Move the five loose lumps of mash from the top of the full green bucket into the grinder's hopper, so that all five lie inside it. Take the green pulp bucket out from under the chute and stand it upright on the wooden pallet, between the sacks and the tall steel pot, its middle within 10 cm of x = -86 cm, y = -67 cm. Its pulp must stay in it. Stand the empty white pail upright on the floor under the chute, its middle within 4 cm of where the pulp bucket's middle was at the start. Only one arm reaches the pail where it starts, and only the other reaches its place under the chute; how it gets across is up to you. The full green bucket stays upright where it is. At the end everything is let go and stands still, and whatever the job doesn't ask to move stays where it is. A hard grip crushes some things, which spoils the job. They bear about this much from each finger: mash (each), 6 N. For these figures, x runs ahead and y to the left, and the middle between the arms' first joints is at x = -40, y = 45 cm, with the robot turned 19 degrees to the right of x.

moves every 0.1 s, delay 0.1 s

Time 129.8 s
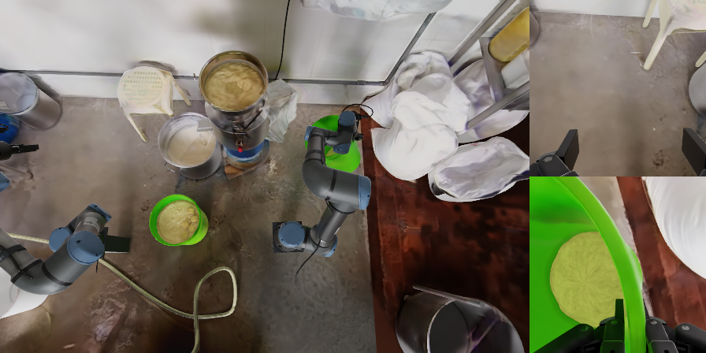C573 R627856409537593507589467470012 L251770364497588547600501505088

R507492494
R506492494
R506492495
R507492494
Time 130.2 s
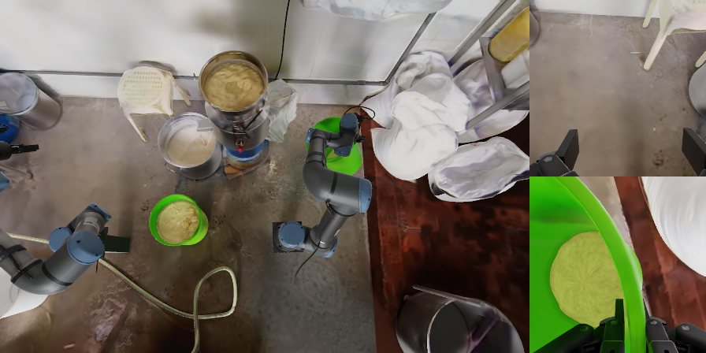C573 R629855405537593507589467470012 L251770364497588547600501505088

R507492493
R507492493
R507492493
R507492494
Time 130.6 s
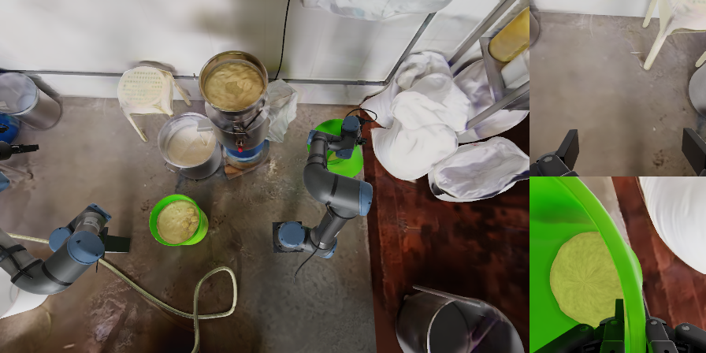C573 R631855402537593507589467470012 L251770364497588547600501505088

R507492493
R506492493
R507492493
R507492494
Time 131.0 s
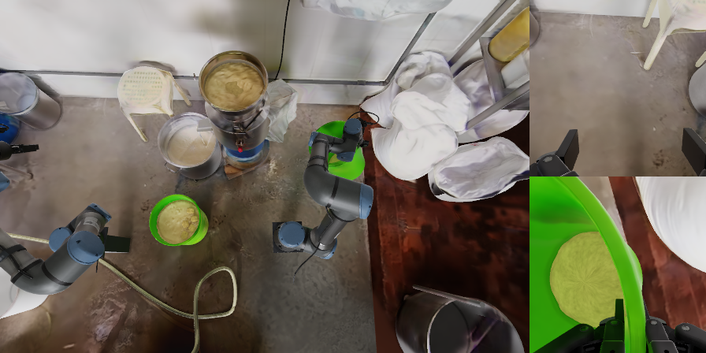C573 R632854398537593507589467470012 L251770364497588547600501505088

R507492495
R506492495
R506493494
R507492493
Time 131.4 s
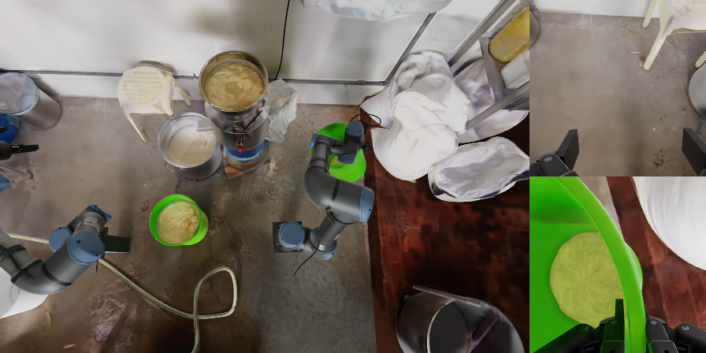C573 R634854395537593507589467470012 L251770364497588547600501505088

R507492493
R507492493
R507493494
R507493493
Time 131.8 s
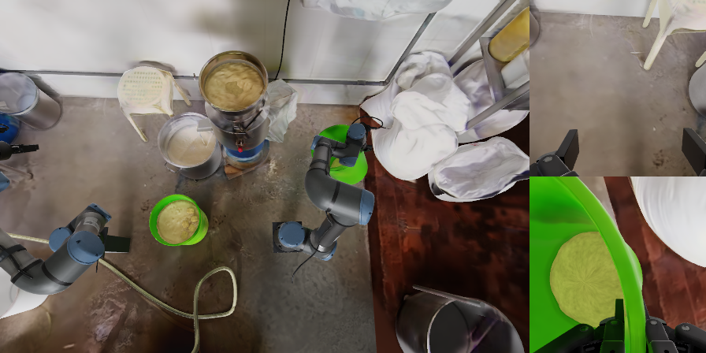C573 R635853392537593507589467470012 L251770364497588547600501505088

R507492494
R507492493
R507492493
R507492493
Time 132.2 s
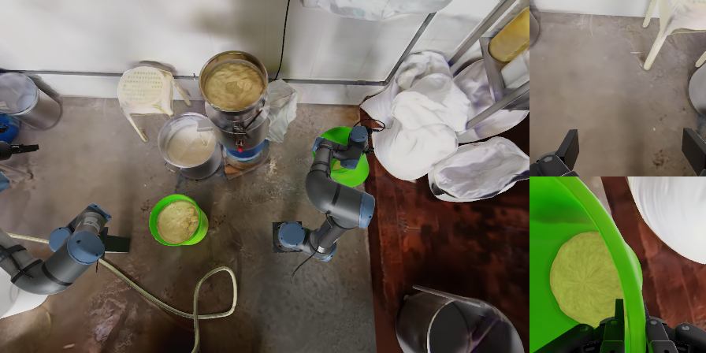C573 R637853388537593507589467470012 L251770364497588547600501505088

R506492494
R507492494
R507493494
R507493493
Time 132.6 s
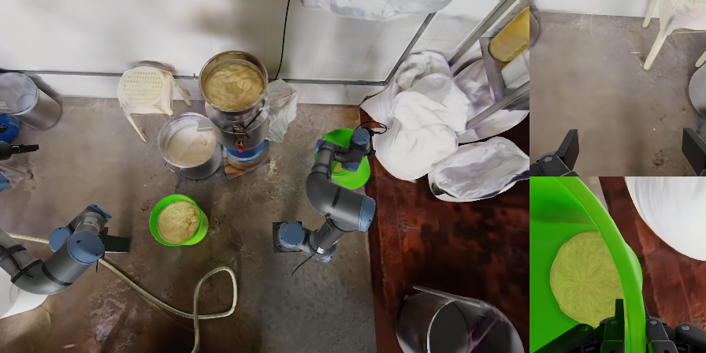C573 R639852385537593507589467470012 L251770364497588547600501505088

R507492493
R507492493
R508492493
R507493494
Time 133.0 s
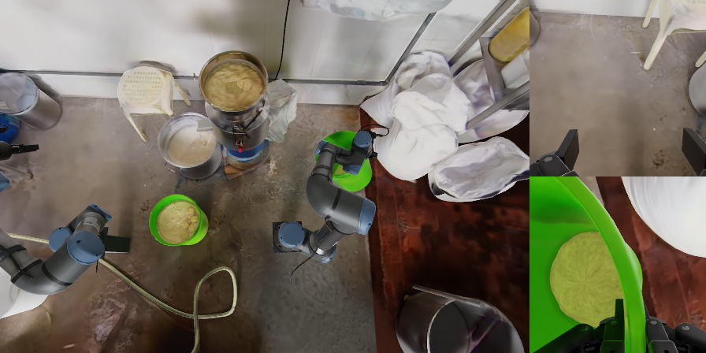C573 R641852381537593507589467469012 L251770364497588547600501505088

R507493493
R507492493
R507492493
R507492493
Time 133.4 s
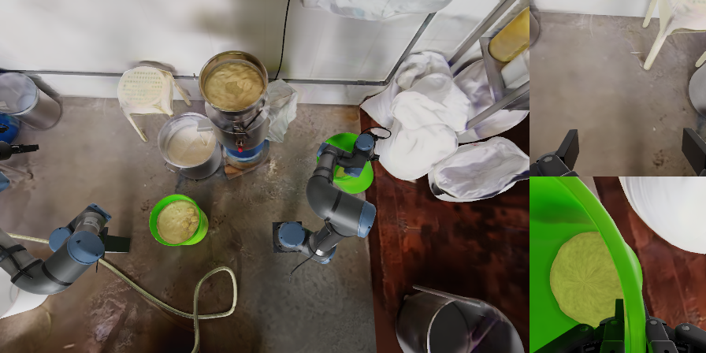C573 R642851378537593507589467469012 L251770364497588547600501505088

R507493494
R507493493
R507493494
R507492493
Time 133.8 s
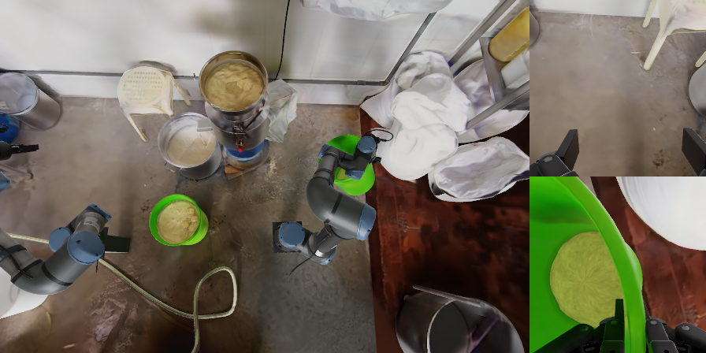C573 R644851374537593507589467469012 L251770364497588547600501505088

R507492493
R507492493
R507493493
R508493493
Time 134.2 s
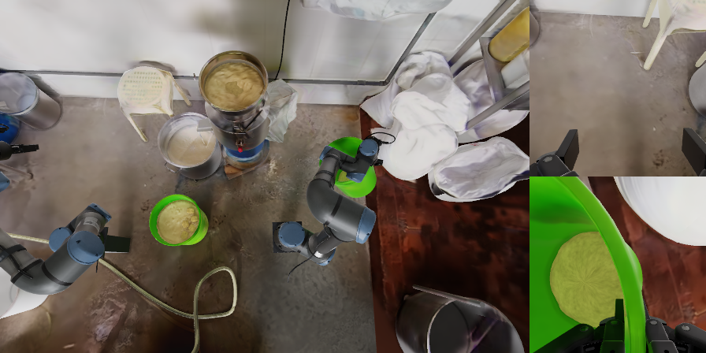C573 R646850370537593507589467469012 L251770364497588547600501505088

R507493493
R507492493
R507492493
R508492493
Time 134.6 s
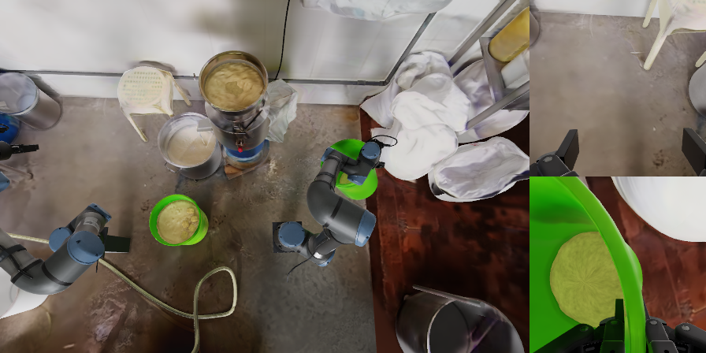C573 R647850367537593507589467469012 L251770364497588547600501505088

R507493494
R506493494
R507493494
R508493493
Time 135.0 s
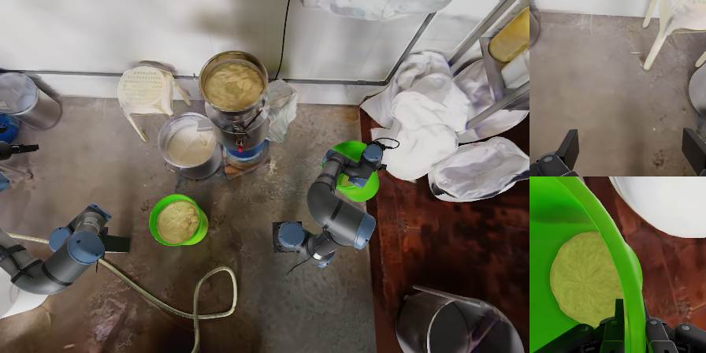C573 R649850364537593507589467469012 L251770364497588547600501505088

R508493493
R507492493
R507492492
R507492493
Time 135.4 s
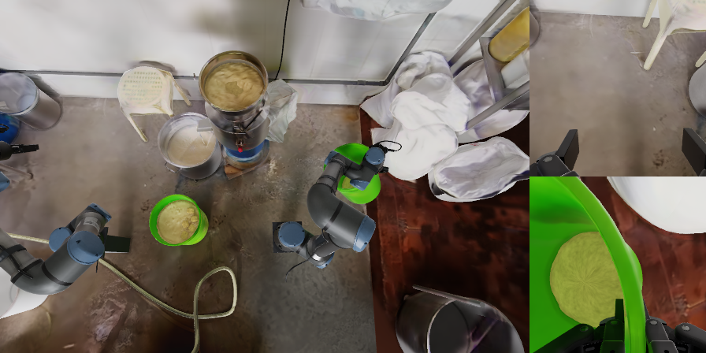C573 R651849361537593507589467469012 L251770364497588547600501505088

R507493493
R508493493
R508493493
R508493492
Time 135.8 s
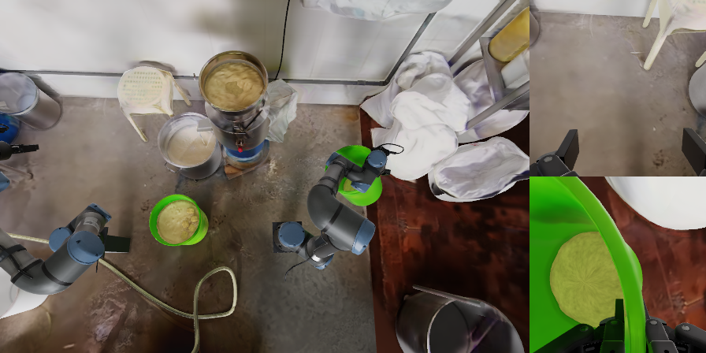C573 R653849357537593507589467469012 L251770364497588547600501505088

R507492494
R507492493
R507493493
R507493492
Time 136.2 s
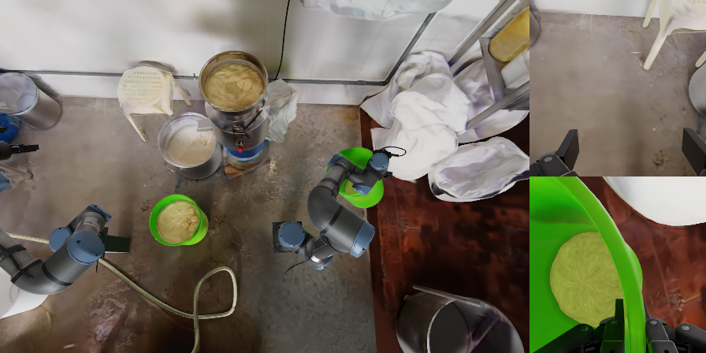C573 R655848353536593507589467469012 L251770364497588547600501505088

R508493493
R508492493
R508493493
R507492492
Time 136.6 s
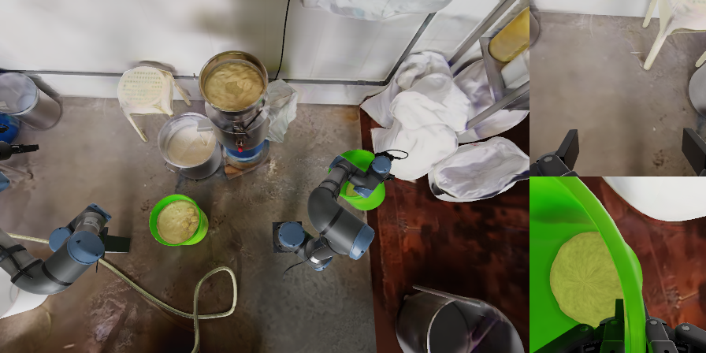C573 R656848350536593507589467469012 L251770364497588547600501505088

R507493493
R508492492
R508493493
R508493492
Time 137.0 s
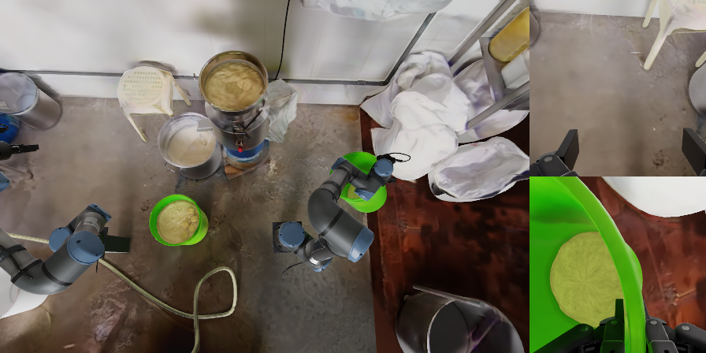C573 R658847347536593507589467469012 L251770364497588547600501505088

R507493494
R507493494
R507493494
R508493492
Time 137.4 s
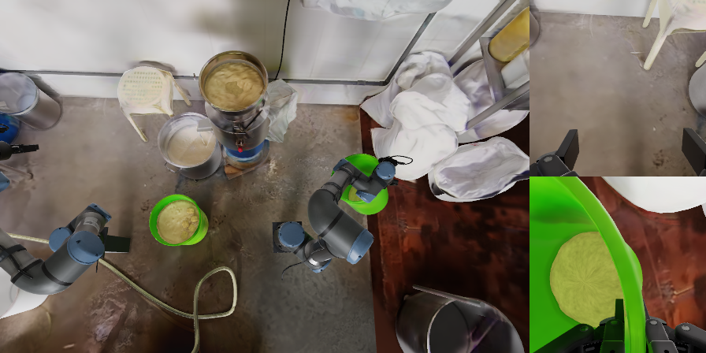C573 R659847344536593507589467469012 L251770364497588547600501505088

R508493492
R508492492
R507492493
R508492492
